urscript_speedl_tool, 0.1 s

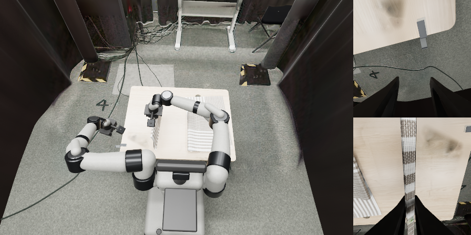R -110 1056 565, -1 100 -1, -100 0 9, 12. L -391 1161 511, 0 100 0, -30 0 -95, 46. Camera 1299, 2 88 47, 100 -2 0

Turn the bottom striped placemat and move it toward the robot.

speedl(in_tool([0.001, 0.005, 0.026, 0.00, 0.00, 0.00]), a=5) # right
rq_move(255) # right
speedl(in_tool([0.000, 0.000, 0.000, 0.00, 0.00, 0.00]), a=5) # left
rq_move(124) # left
